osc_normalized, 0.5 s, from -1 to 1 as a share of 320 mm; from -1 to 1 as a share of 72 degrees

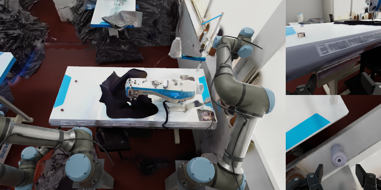R 741 -644 149, -1 0 -100, 86 -50 -1, 67. L 290 538 -62, 83 -49 -26, -51 -86 0, 88. Camera -128 -1 1083, 54 -1 -84, 1 -100 2

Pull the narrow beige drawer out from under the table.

[0.000, 0.000, 0.000, 0.000, 0.000, 0.000, -0.52, -0.132, 0.000, 0.000, 0.000, 0.000, 0.000, -1.00]
